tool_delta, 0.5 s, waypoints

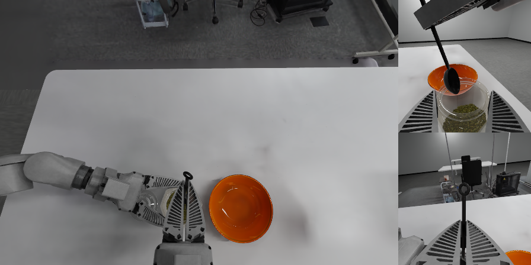R -31 443 29, -2 41 91, 99 12 -3, 7. L -58 573 -10, 89 37 -25, -27 0 -96, 104. Camera 705, 0 94 34, 100 0 0

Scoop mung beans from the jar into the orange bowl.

R473499504499508496494 L500500500500500500496
